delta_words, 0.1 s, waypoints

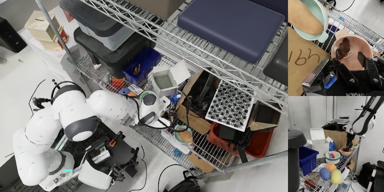R 111 1169 420, 30 95 5, -95 29 12, 53. Camera 1251, -2 89 45, 100 2 0

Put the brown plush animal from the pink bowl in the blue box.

R right 23 down 47 away 5 tipnear 3 cw 1 close 1
